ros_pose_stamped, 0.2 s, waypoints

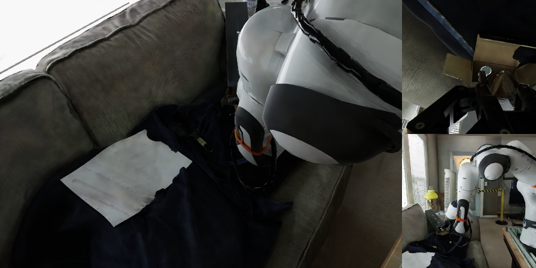R 608 -223 172, 39 -55 -74, 68 72 -17, 26. Camera 213 398 818, 46 -48 -74, -72 -69 0
pose: {position: {x: 0.6079, y: -0.2229, z: 0.1722}, orientation: {x: 0.318, y: 0.877, z: -0.203, w: 0.298}}
gripper: {position: 0.0259}

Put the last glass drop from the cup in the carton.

pose: {position: {x: 0.5906, y: -0.1978, z: 0.1672}, orientation: {x: 0.149, y: 0.941, z: -0.180, w: 0.246}}
gripper: {position: 0.0266}
